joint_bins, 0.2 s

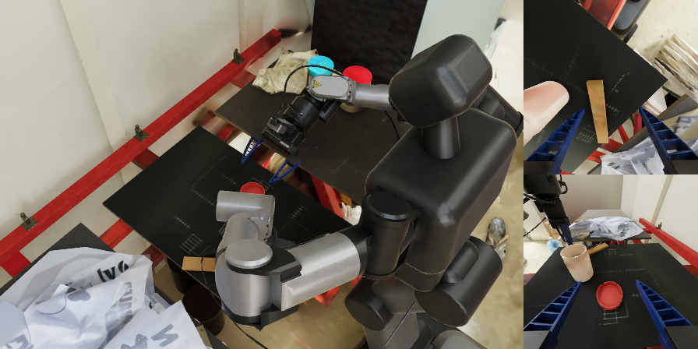R joints -47 -33 33 -73 72 -59 15, 435 58 103, 5 93 -37, 100 -5 0, 101. L joints 91 125 81 -129 -93 -61 0, 270 295 69, 0 0 -100, -59 81 0, 101. Camera -157 756 1295, 38 -46 -80, -77 -64 0

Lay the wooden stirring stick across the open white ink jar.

128 128 128 128 128 128 128 255 119 136 118 145 139 132 140 254
